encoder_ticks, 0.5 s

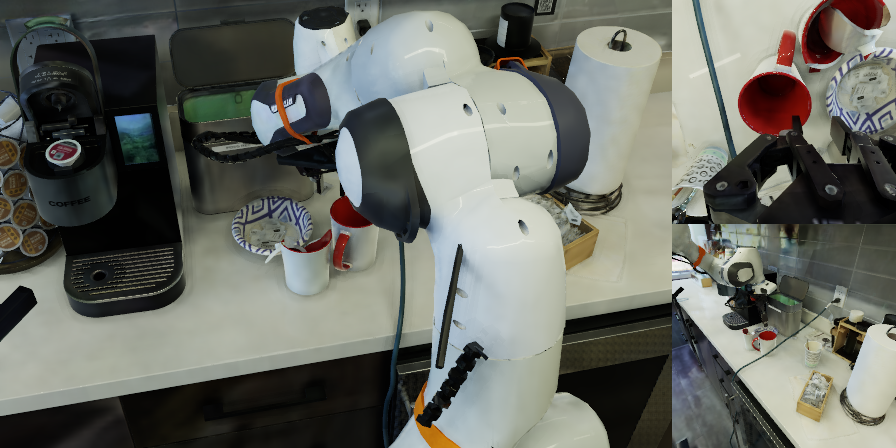R joints 14 10 -7 -116 -5 136 30, 623 64 163, 16 -6 -98, 34 94 0, 35. Camera -376 210 974, 74 -11 -66, -15 -99 0
2202,2167,1972,724,1988,3598,2385,35

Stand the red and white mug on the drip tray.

2221,2216,1951,764,1969,3586,2576,36
